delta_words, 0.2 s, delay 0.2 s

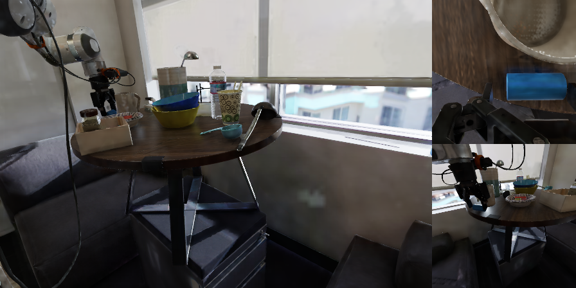R -485 211 1013, 13 99 -3, -9 -2 -100, 85. Camera 228, -2 35 94, 100 6 0

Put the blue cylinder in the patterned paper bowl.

R right 4 near 4 tipaway 1 close 61
